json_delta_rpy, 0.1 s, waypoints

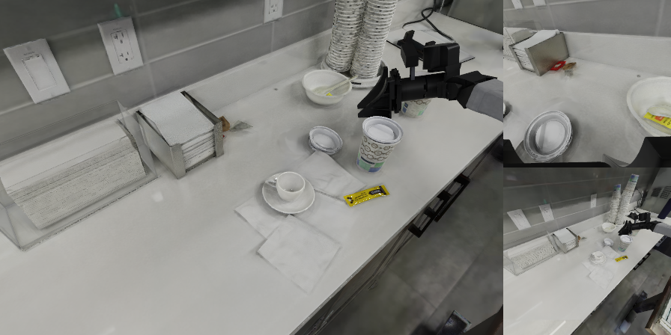R 645 -39 80, 72 62 -30, 60 -78 -16, 47. Camera 303 622 592, 52 -43 -74, -62 -78 2

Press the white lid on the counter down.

{"arm": {"position": {"x": -4.5, "y": 0.4, "z": 9.4}, "rotation": {"roll": 0.4, "pitch": -1.2, "yaw": 1.1}, "grip": 0.62}}
